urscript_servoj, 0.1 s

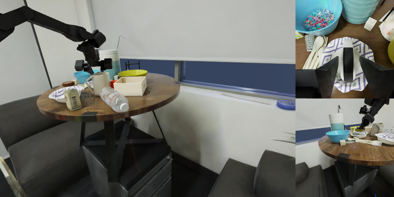R joints 3 134 115 -41 -22 -33, 562 94 77, 44 40 -80, 67 -74 -1, 43. Camera 76 -619 230, 74 56 -36, 59 -81 -5
servoj([0.0510, 2.3403, 2.0011, -0.7174, -0.3919, -0.5803])
rq_move(128)

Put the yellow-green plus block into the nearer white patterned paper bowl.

servoj([0.0523, 2.3341, 2.0325, -0.7562, -0.3898, -0.5793])
rq_move(125)
